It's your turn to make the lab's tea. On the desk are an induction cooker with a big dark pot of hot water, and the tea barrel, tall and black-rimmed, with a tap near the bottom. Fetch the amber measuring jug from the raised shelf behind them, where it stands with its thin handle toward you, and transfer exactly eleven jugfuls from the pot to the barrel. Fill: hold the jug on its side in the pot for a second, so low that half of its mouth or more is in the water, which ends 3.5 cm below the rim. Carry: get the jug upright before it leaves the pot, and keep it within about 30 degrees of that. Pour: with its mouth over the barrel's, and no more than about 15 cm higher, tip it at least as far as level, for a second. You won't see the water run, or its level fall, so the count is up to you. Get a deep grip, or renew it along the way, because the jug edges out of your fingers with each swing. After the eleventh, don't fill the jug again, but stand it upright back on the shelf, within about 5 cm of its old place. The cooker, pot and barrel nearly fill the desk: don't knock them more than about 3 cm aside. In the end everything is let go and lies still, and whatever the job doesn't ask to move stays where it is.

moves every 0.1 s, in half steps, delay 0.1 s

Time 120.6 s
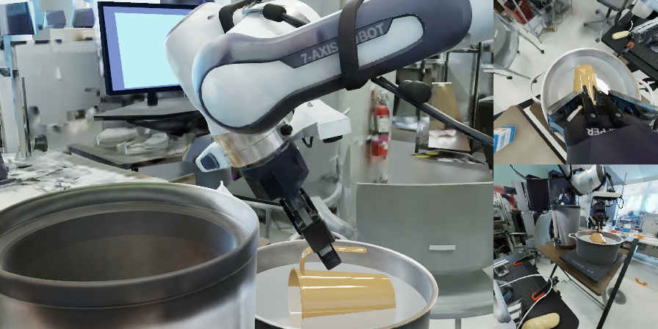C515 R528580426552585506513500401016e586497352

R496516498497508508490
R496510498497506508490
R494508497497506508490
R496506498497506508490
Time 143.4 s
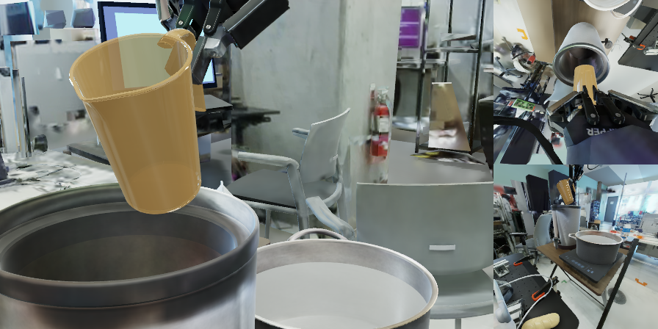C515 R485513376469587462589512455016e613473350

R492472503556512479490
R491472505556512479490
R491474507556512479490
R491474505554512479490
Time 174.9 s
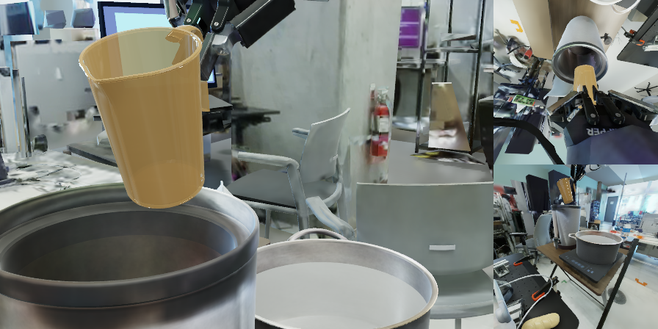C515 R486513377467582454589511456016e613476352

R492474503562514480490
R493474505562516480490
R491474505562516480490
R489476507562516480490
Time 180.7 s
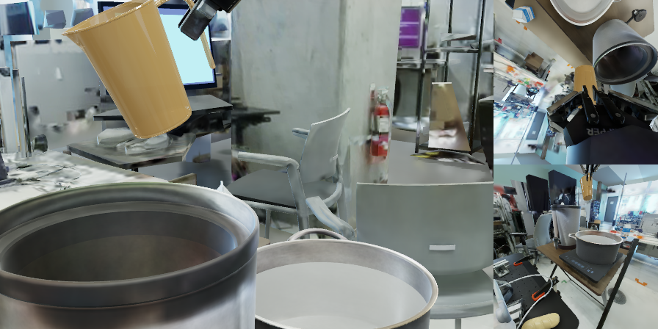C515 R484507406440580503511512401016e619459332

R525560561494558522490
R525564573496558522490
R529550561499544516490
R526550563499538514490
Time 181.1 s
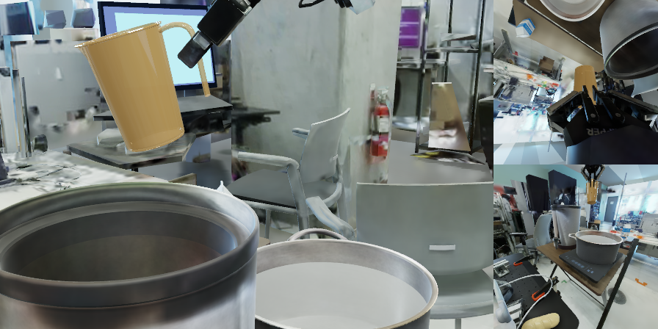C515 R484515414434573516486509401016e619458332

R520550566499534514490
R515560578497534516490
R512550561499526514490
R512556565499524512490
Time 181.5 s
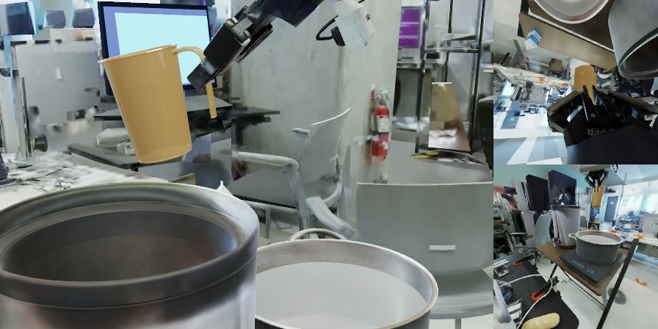C515 R485522422432569524472505404016e618460335

R512558569501524512490
R513564580501526514490
R512550563501522510490
R510554563501520510490
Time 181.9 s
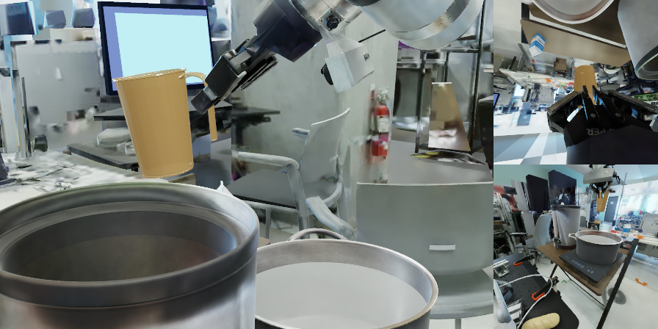C515 R486531430431566529463502407016e616464340

R510556567503520510490
R509562577505522513490
R508548565503518510490
R506556563505516511490
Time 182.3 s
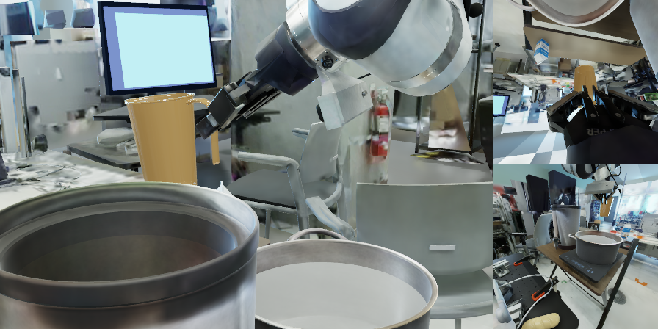C515 R486540437431563534456500410016e614469346

R506560563507516511490
R508570567507518511490
R507554555507516509490
R507560553507514509490
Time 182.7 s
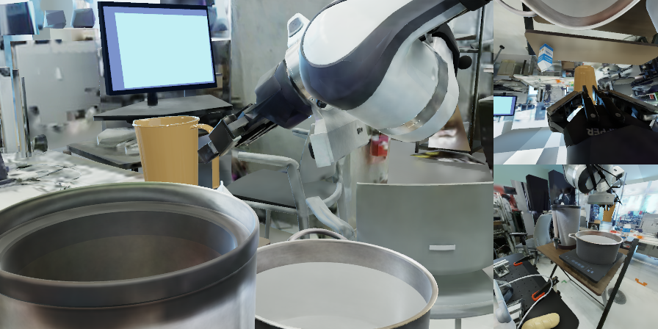C515 R486550442430560539451499413016e611476351

R507564551507512509490
R509570551509512509490
R510558547507510507490
R510556539508508505490
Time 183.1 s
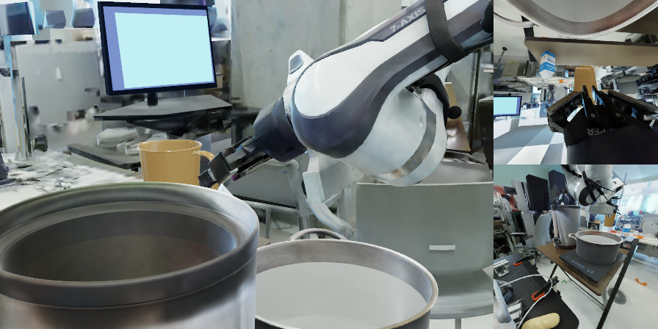C515 R486560446430558542447498415016e609483356

R509546531508506503490
R510538527508506503490
R512534525508504501490
R512528523510504501490
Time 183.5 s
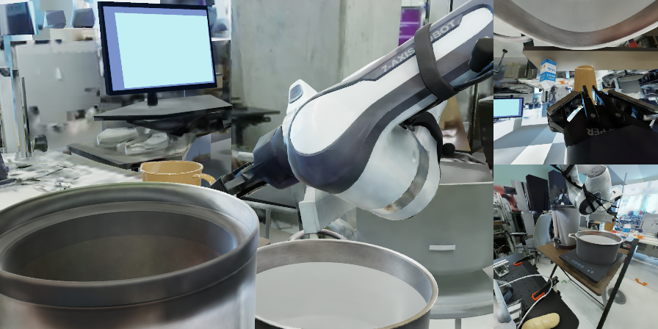C515 R485568447430557542446497416016e608488360

R514522523510504501490
R514518523510504499490
R514518521510504499490
R514516521510504499490
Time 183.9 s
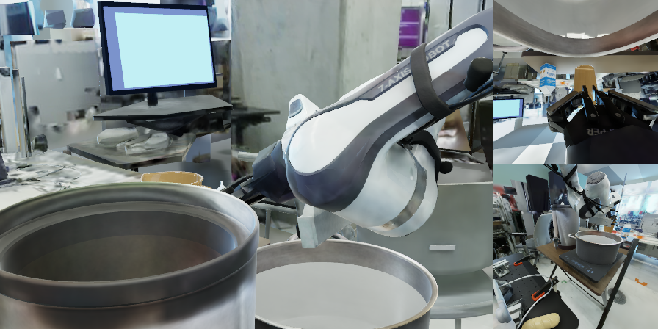C515 R485571447430556543446497416016e607491361

R514516521510502499490
R516512524508502499490
R516506524508502499490
R518502524508504499490
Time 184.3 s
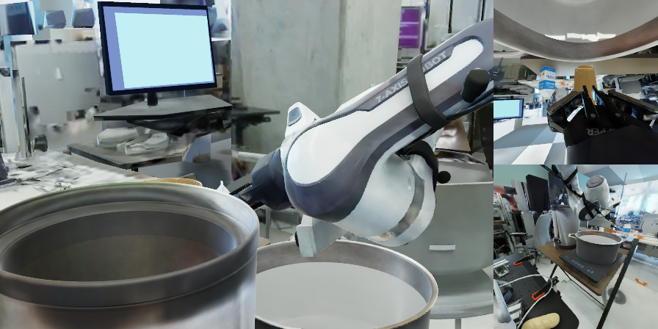C515 R485574447429556543446497416016e607493362

R518498522508504499490
R518498520508502499490
R515500515508502499490
R511500511
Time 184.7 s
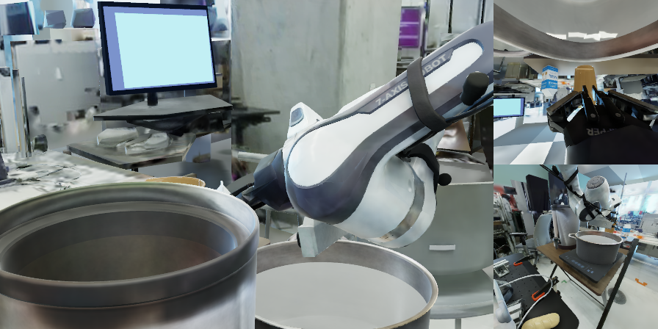C515 R486573449430555545445499416016e607493362

R506500505
hold
hold
hold
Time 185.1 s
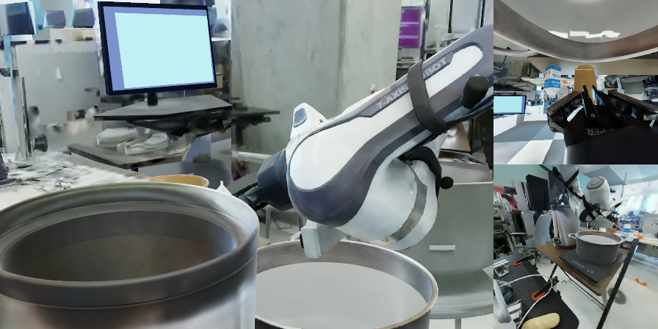C515 R487573450430555546445501416016e607494362

hold
R500506498
R500510498
R500514498
R500516498
R500514498
R498512500
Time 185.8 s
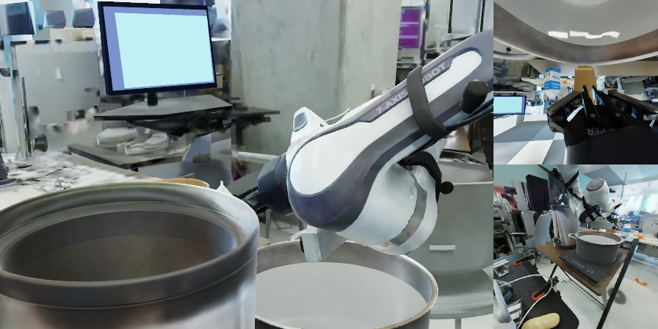C515 R487575450430555546445500416016e607494363

R498512500
R498514500
R498518500
R500520500
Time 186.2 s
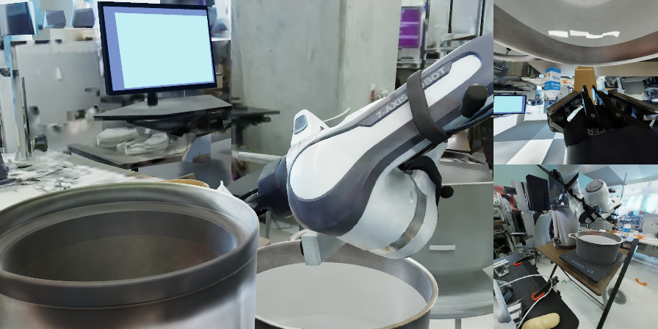C515 R487575450430554547445501417016e607495363

R500522500
R500500500500500500490
hold
hold
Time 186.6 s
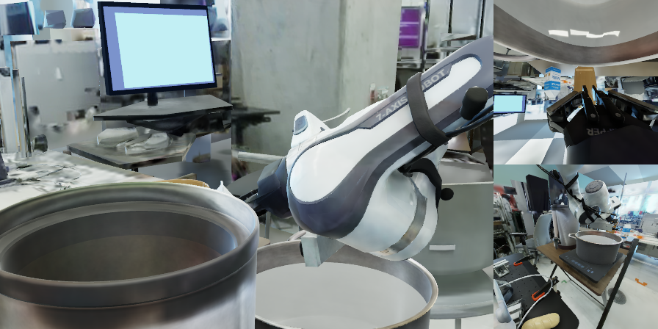C515 R487575450430554547445501417016e607495363

hold
R500500500500500500535
R500500500500500500535
R500500500500500500535
R500500500500500500526
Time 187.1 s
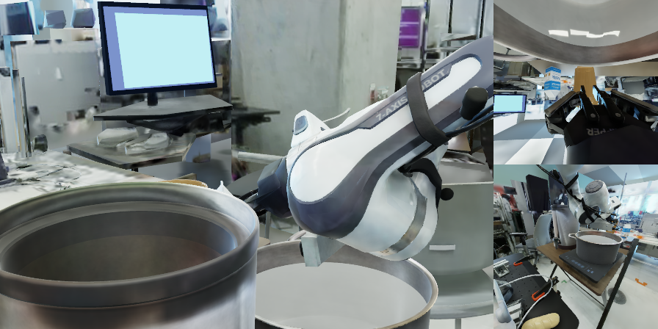C515 R487575450430554547445501417035e607495363

R500500500500500500516
R500500500500500500506
hold
hold
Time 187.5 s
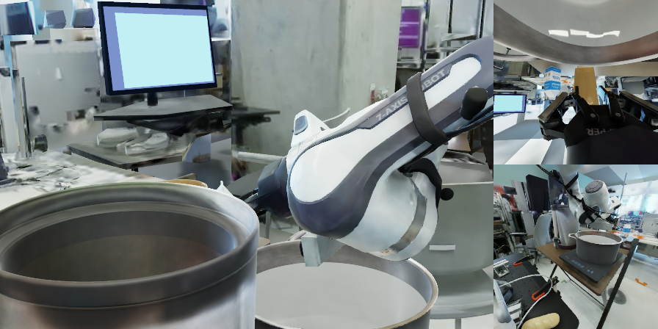C515 R487575450430554547445501417051e607495363

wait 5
R517486488
R536472477
R560450459
R582430441
R593410432494498497500
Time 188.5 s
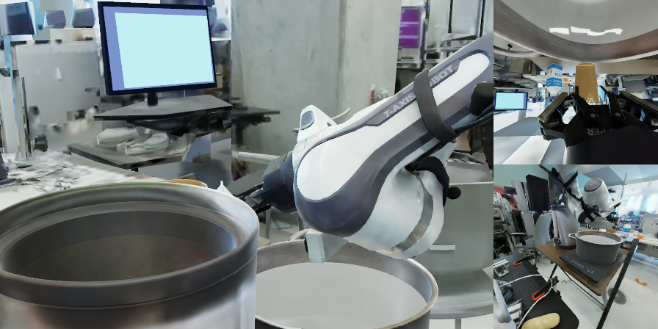C515 R491570449429551549444502417051e611491362

R597400425494498495500
R576430435495498493500
R555466445493500493500
R534496455493500493500
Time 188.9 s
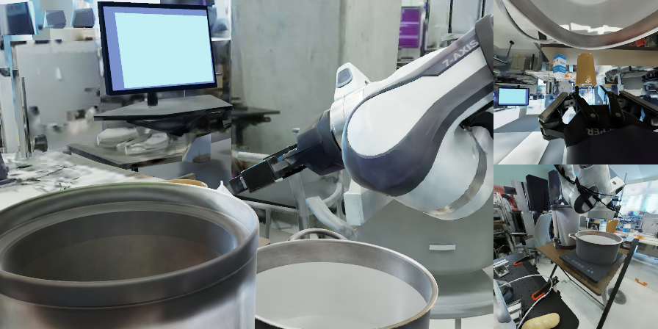C515 R500557444429550549444503417051e619480358

R521508464490498495500
R517508473492500495500
R516504479492500495500
R514500483494500497500
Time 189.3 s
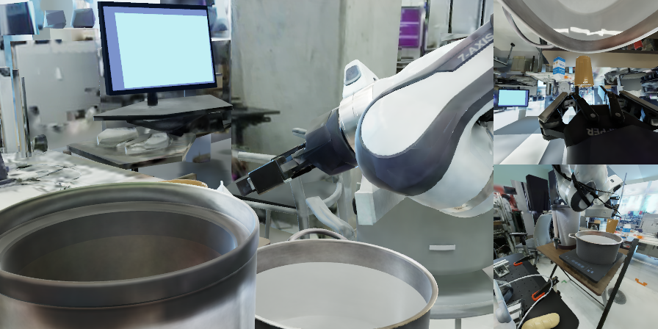C515 R501558441430552548445502417051e621477356

R511496489
R507498493
hold
hold
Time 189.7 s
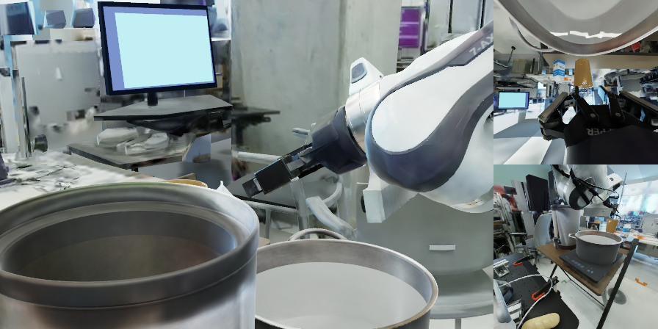C515 R503558440430554547445501417051e622476355

R496500502
R496500504
R496500504
R496500504
R496500504
R496500504
R496500504
R496500504
R496500504
R496500504
R496500504
R496500504
R496500504
R496502504
R496502502
hold
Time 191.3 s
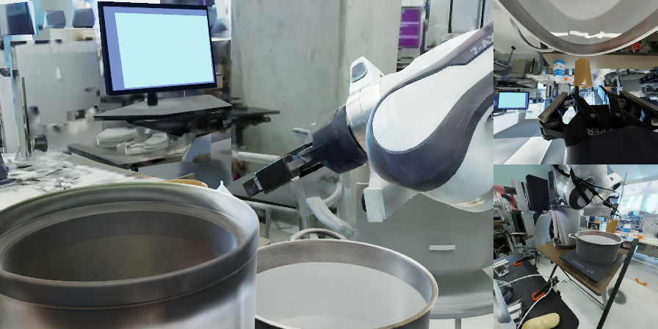C515 R503557440430554547445501417051e622476355

hold
hold
hold
hold
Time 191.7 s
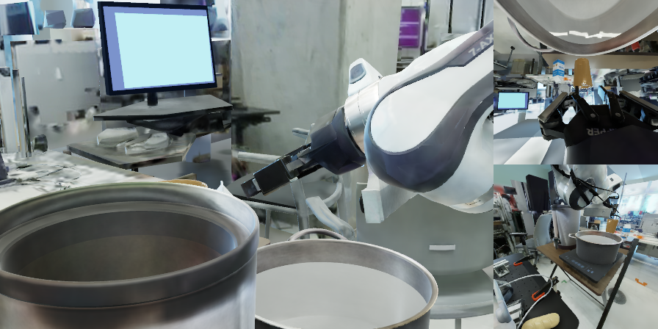C515 R503558440430554547445500417051e622476355

hold
hold
hold
hold
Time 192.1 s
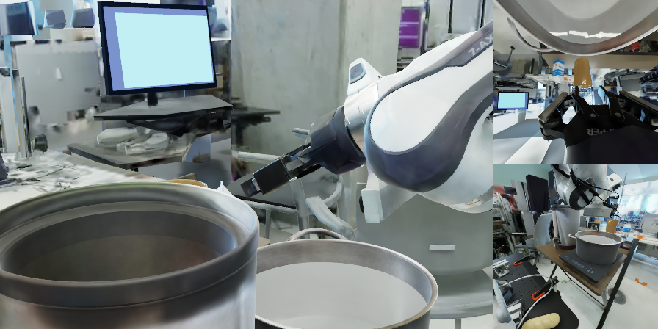C515 R502558440430554547445500417051e622476355

hold
hold
hold
hold
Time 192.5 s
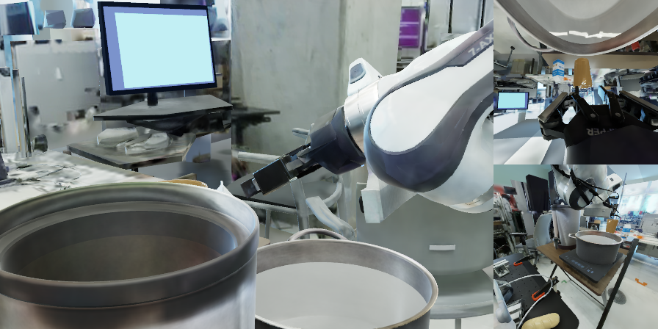C515 R502558440430554547445500417051e622476355

hold
hold
hold
hold
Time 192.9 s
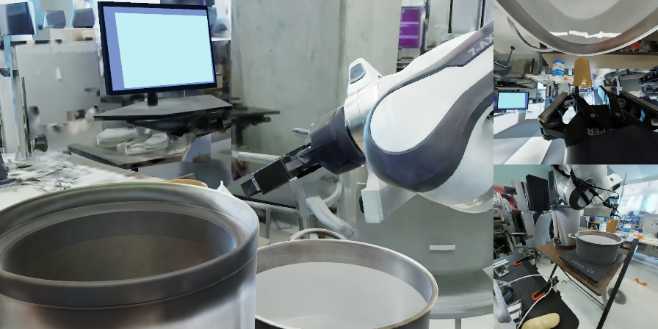C515 R502558440430554547445500417051e622476355

done
